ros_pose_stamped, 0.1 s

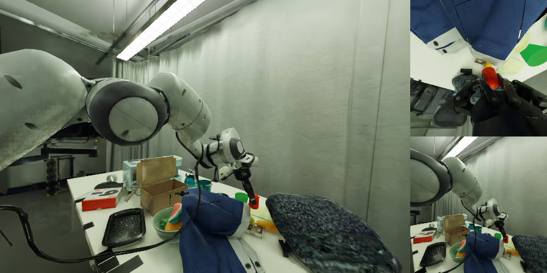R 807 -111 146, 27 -27 -92, 78 62 5, 40. Camera 184 -391 456, 72 69 -4, 69 -72 3
pose: {position: {x: 0.8070, y: -0.1112, z: 0.1464}, orientation: {x: 0.429, y: 0.882, z: -0.063, w: 0.186}}
gripper: {position: 0.0402}

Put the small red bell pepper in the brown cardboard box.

pose: {position: {x: 0.7716, y: -0.0570, z: 0.1697}, orientation: {x: 0.254, y: 0.955, z: -0.029, w: 0.153}}
gripper: {position: 0.0000}
